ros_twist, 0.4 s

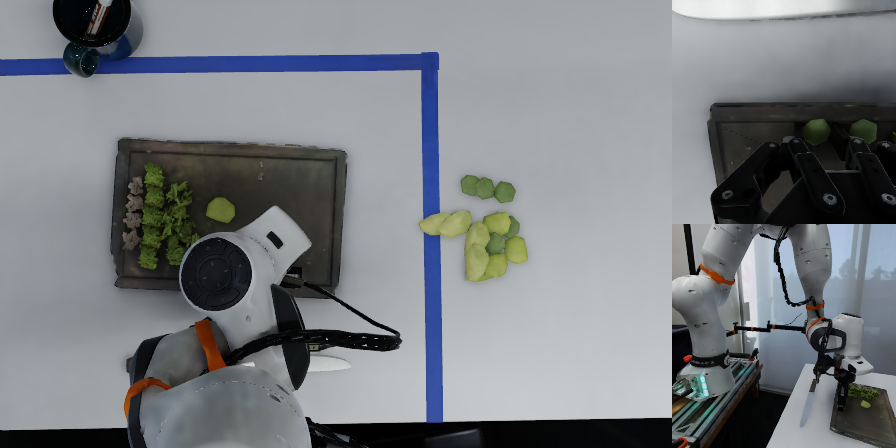R 470 74 25, 0 0 -100, 20 98 0, 35. Camera 450 -32 1117, 7 -1 -100, -15 -99 0

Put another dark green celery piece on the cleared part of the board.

twist: {linear: {x: 0.004, y: -0.019, z: 0.044}, angular: {x: 0.00, y: -0.01, z: 0.14}}
gripper: {position: 0.035}
